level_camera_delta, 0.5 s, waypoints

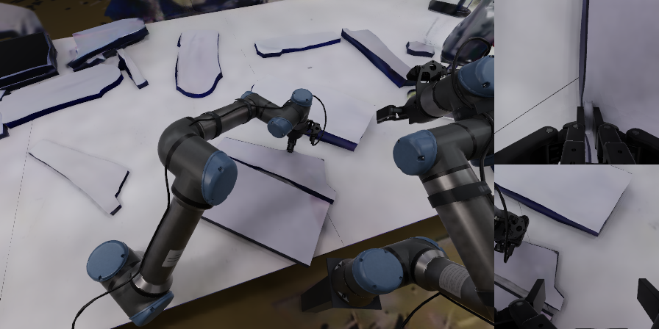R 428 571 526, 0 88 47, 100 2 -2, 88. L 189 939 697, 1 100 0, -30 0 -95, 9. Camera 985, -1 84 55, 100 1 0

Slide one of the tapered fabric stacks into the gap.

L499501494500501500491
